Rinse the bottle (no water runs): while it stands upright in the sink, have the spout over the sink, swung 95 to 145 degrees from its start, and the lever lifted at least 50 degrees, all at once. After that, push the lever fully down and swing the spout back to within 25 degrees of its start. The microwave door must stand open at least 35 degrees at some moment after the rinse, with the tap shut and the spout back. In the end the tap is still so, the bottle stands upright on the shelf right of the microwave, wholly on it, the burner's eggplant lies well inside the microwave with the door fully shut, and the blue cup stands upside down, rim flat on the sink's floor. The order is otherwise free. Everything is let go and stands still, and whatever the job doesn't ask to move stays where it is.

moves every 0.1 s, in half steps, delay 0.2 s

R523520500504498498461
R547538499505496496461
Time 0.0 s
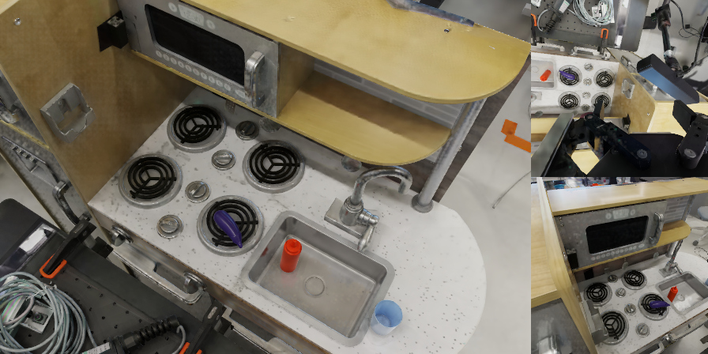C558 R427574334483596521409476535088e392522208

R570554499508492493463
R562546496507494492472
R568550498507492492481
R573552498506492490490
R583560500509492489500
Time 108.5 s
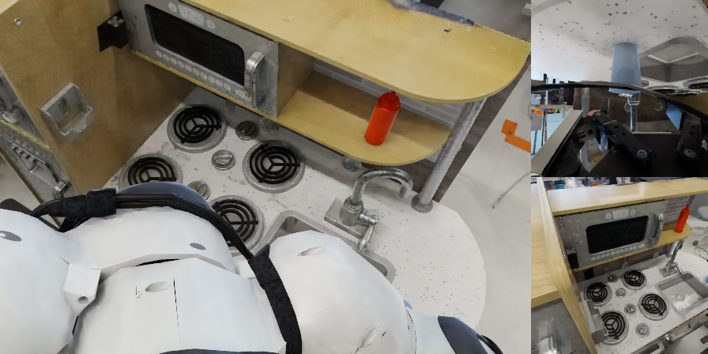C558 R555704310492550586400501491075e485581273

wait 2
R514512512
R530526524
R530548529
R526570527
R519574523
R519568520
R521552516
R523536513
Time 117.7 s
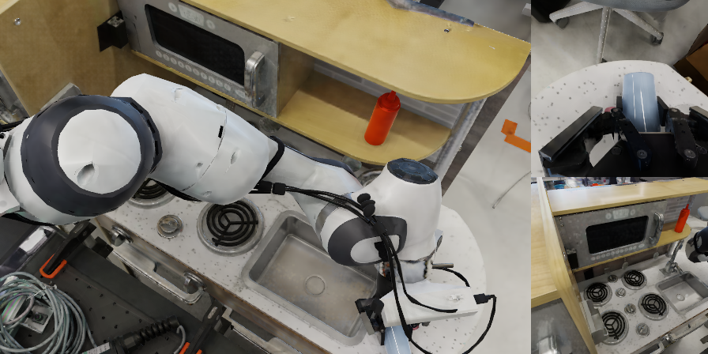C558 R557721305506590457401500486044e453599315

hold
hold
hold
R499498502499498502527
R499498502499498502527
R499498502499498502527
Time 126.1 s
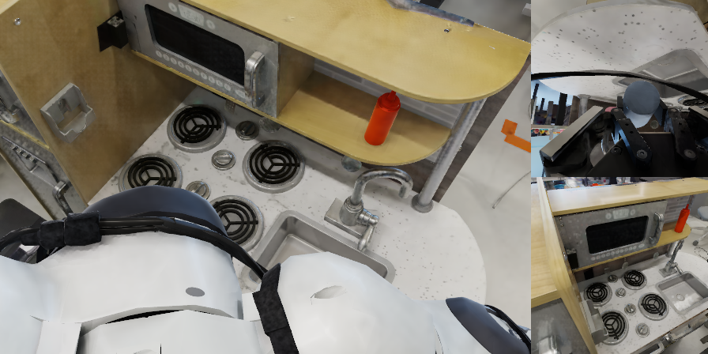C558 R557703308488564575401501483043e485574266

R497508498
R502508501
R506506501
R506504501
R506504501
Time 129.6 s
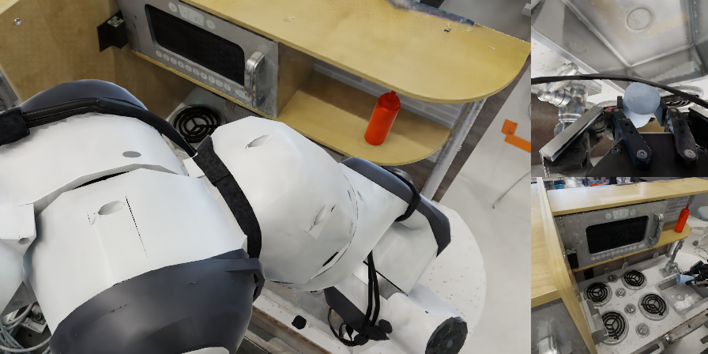C558 R523710346466570562412499452043e477570285

R471484490454582573490e485468505
R483482481448598583490
R483482481446604586490
R483482486445606588490
R480482491444608590490
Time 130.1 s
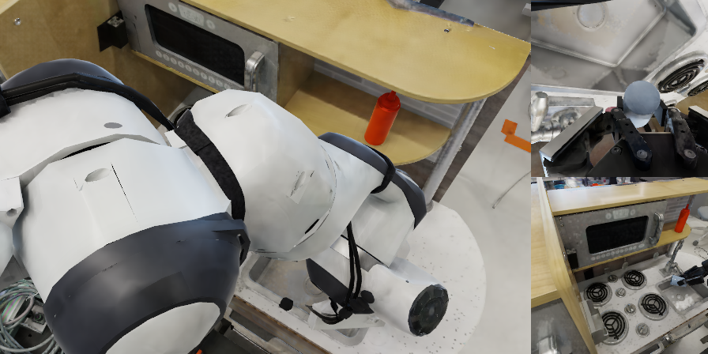C558 R520710349463571560411454501043e474569289

R478480494444608590490
R477480496444610590490
R478480494445610591490
R478480494445610591490
R479478492446612594490
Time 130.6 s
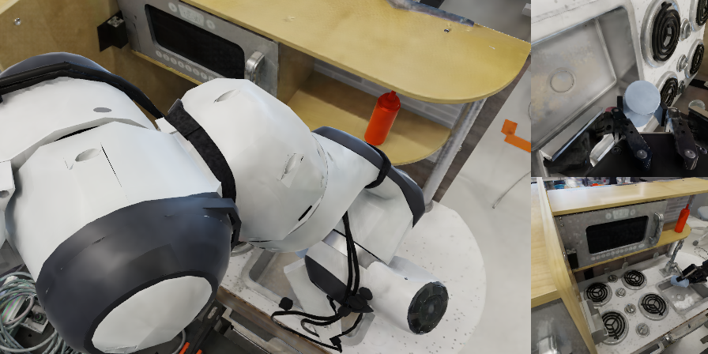C558 R520711348464572559472432567043e473569291

R479478492446612594490
R478480494446612594490
R478482494446612594490
R478484494445614595490
R478514494463582569490
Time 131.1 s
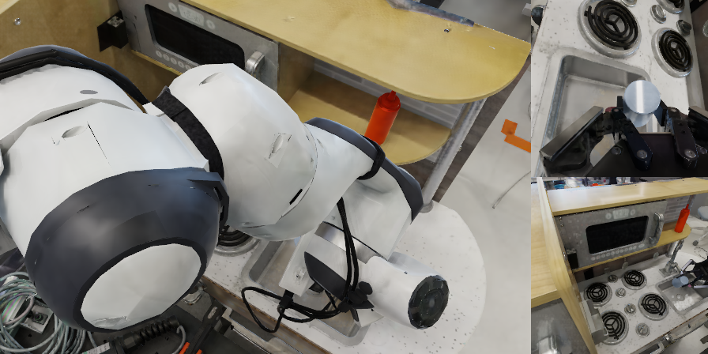C558 R520710348464573559557467575043e471569294

R478546494478550543490
R478570494491524523490
R484586495496512514490
R492586502498506508490
R499576506501504505490
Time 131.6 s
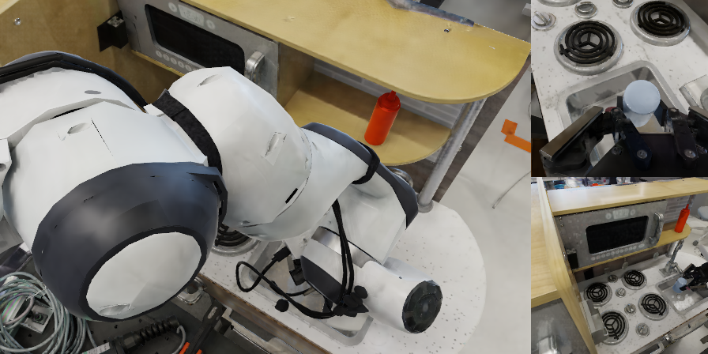C558 R518717347464573558584499554043e471573296

R502562508e516558493
R504548509
R507528508503504502490
R508522507
R508520507
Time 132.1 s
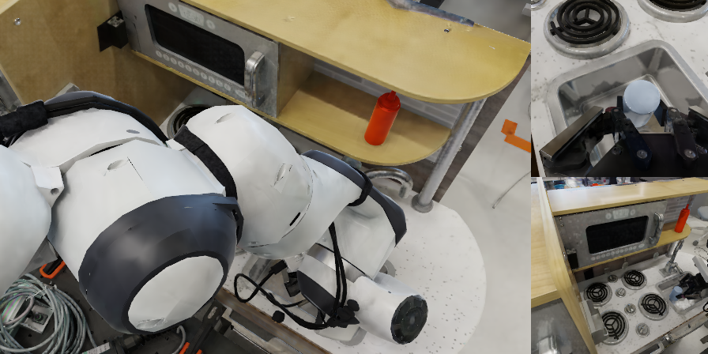C558 R516729347462572558584501554043e473583296

R504520505
R502518504
R502518504
R502520504
R502520504
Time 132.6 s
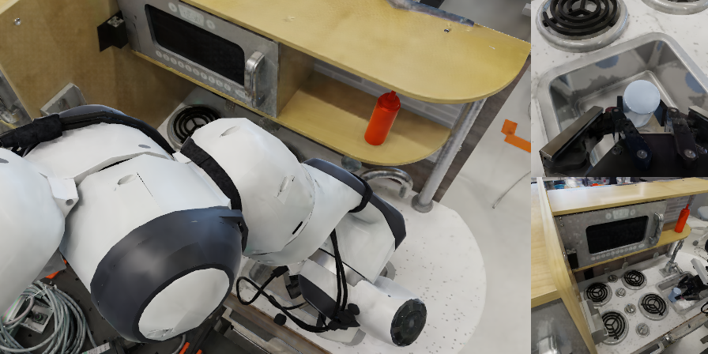C558 R517732347462572558584501554043e473587296

R502518504
R503512502
R503506502
R503504502
R501504503
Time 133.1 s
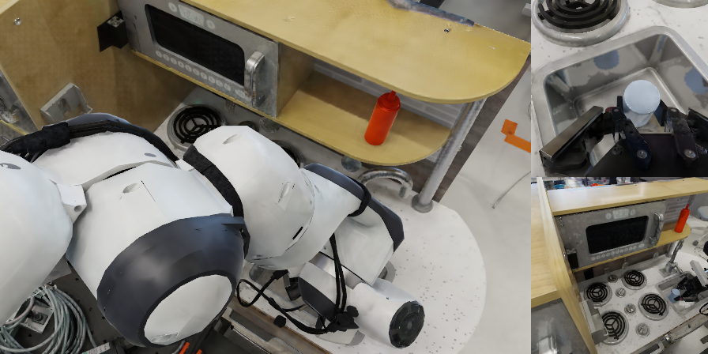C558 R517734347462572558584501554043e474589296

R501504503
R502504501
R502504501
R500504500
R500504500
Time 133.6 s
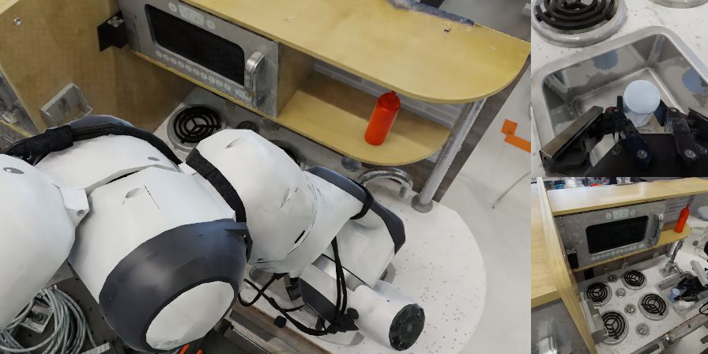C558 R517734347463571559585501552043e474589295

R500504500
R500504500499500497524
R498504499499500497524
R498504499499500497524
R497502498500498500517
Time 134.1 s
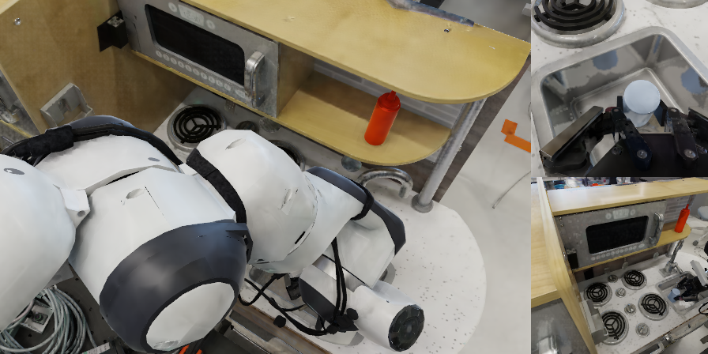C558 R518734348464572560586500552049e474589295

R511456481500498500509
R524414463
R530372452
R519338446
R498362455501496505500
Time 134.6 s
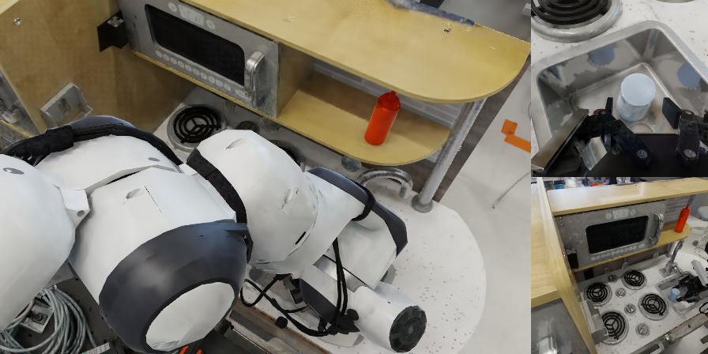C558 R522731345466573559586499551066e474586294

R485356454502496508500
R476354454499496509500
R470386460499496509500
R466414467499496509500
R461446475498496511500
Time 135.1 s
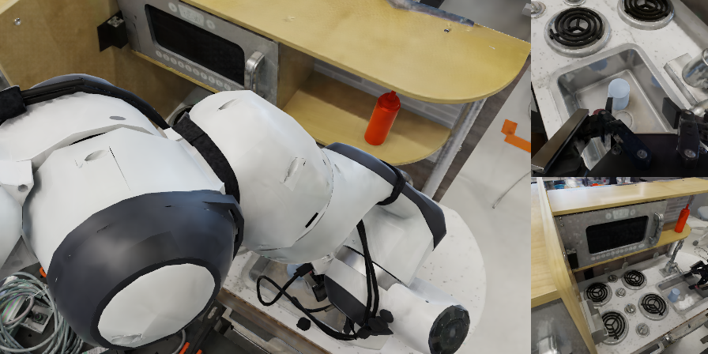C558 R529710340468573560586496551066e473572292

R457468478498496511500
R460476482497496510500
R463476484498496508500
R473474487499496506500
R483476493
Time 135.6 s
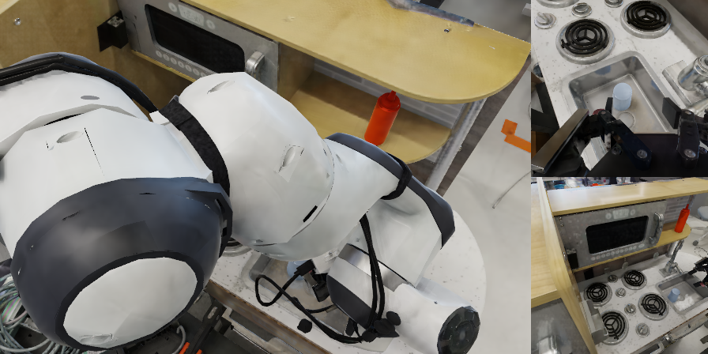C558 R526706338466572560586498551066e472566291

R491484495
R497494498
hold
R500508500
R502508501
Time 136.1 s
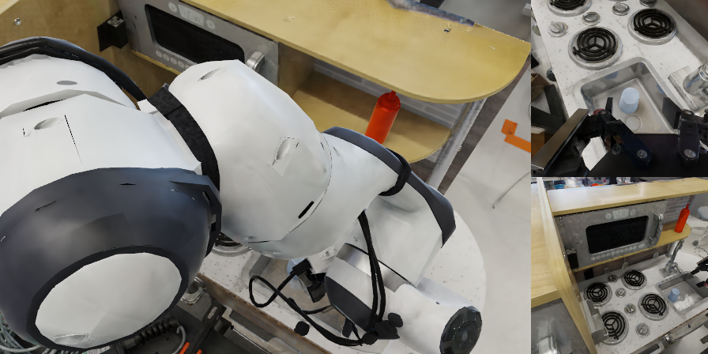C558 R523702337464571560585500552066e471563290

R504508500
R506508501
R506508501
R506508501
R506508501
R506508501
R506506501
R505506503
R507504504
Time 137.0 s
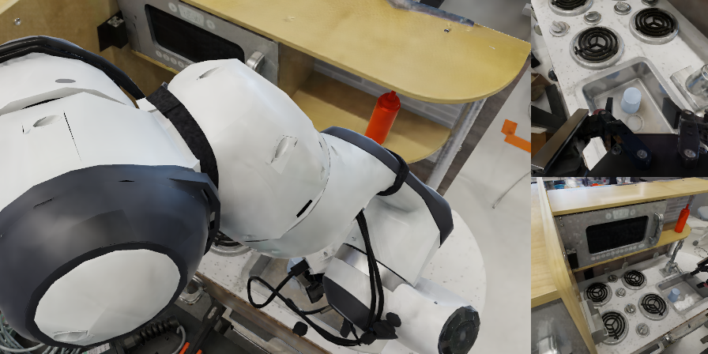C558 R523702337463572559585500552066e471563290

R505502503
R505500503
hold
hold
hold
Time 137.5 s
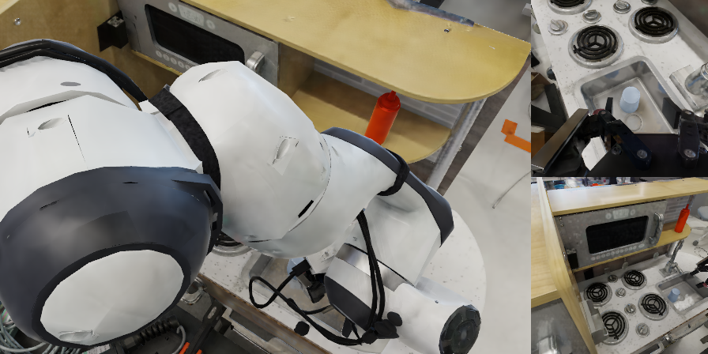C558 R524703337463572559585500553066e471564290

hold
hold
hold
hold
hold
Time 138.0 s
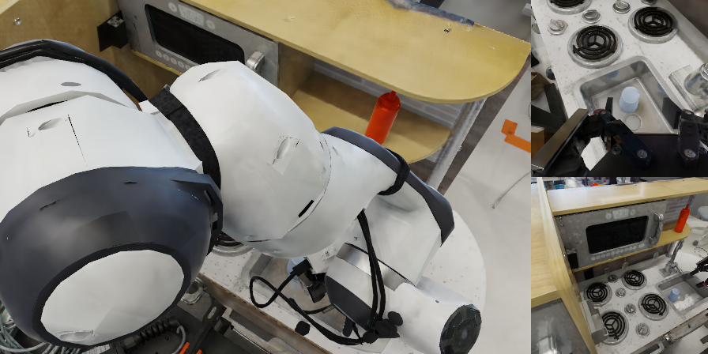C558 R524703337463572559585500553066e471564290

hold
hold
hold
hold
hold
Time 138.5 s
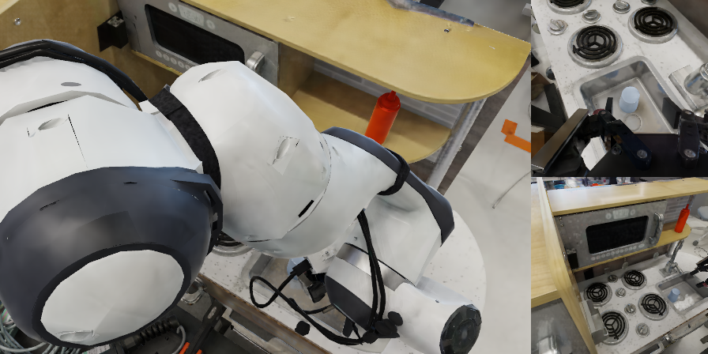C558 R524703337463572559585500553066e471564290

hold
hold
hold
hold
hold
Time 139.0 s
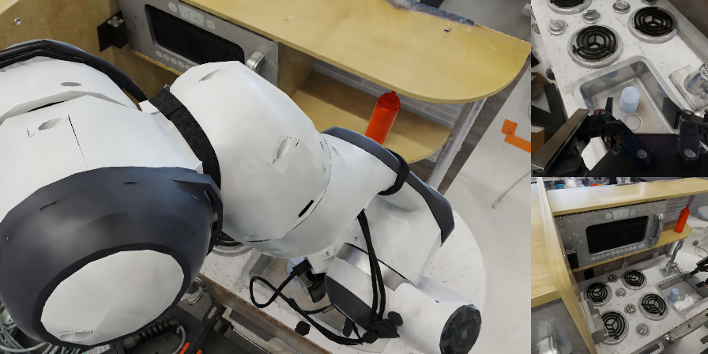C558 R524703337463572559585500553066e471564290

done
